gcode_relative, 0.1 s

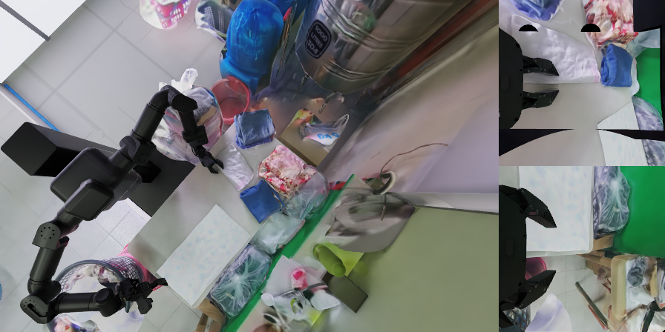R 525 -342 145, 51 -9 -86, -4 -100 8, 107. L 303 406 21, 59 0 -81, -19 -97 -14, 39. Camera 534 429 1438, -6 9 -99, 77 64 1

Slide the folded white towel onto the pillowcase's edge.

T2 G91 G1 X0.0 Y0.0 Z0.0 A-0.5 B0.1 C-0.2 S24.3
